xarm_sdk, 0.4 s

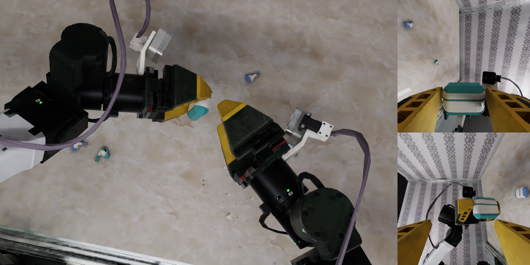R 295 -34 263, 68 74 -5, -2 -5 -100, 93. L 336 11 211, 21 -94 -27, 1 -28 96, 60. Camera 154 -24 769, 23 4 -97, 19 -98 0
right.set_servo_cartesian([295.3, -34.3, 263.1, -92.8, -1.4, -42.5])
right.set_gripper_position(850)
left.set_servo_cartesian([335.9, 11.2, 210.7, 105.9, -3.0, 11.5])
left.set_gripper_position(544)

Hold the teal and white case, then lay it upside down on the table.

right.set_servo_cartesian([299.6, -33.8, 267.3, -91.0, 0.1, -43.8])
left.set_servo_cartesian([343.3, 6.3, 256.9, 95.0, -2.0, 13.3])
left.set_gripper_position(175)
